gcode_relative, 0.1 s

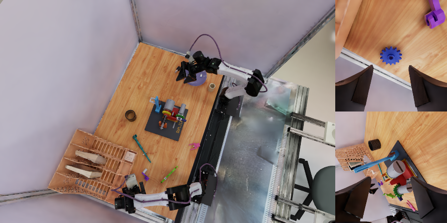R 326 -271 196, 74 31 -60, -48 -38 -79, 83. L 344 481 60, 15 -20 -97, -80 -60 0, 68. Camera 214 303 1349, 10 -28 -95, -94 -34 0

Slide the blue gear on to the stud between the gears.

T1 G91 G1 X0.0 Y0.0 Z0.0 A0.0 B0.0 C0.0 S84.4
T2 G91 G1 X-0.4 Y0.2 Z-5.5 A0.3 B0.2 C-0.3 S67.9
